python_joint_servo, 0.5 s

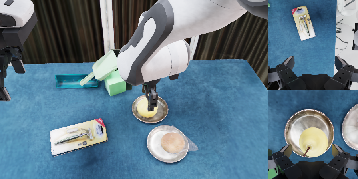R joints 20 17 0 -135 0 152 56, 481 -78 70, -1 -1 -100, -99 -14 1, 85. L joints 0 -41 1 -154 1 111 46, 321 254 312, -2 1 -100, -100 2 2, 85. Camera -48 2 669, 70 -4 -72, -4 -100 2
right.servo_j([0.355, 0.302, -0.007, -2.353, 0.004, 2.646, 0.982])
right.gripper.move(0.085)
left.servo_j([-0.007, -0.719, 0.011, -2.689, 0.018, 1.945, 0.805])
left.gripper.move(0.085)

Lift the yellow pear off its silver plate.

right.servo_j([0.354, 0.359, -0.005, -2.364, 0.007, 2.716, 0.980])
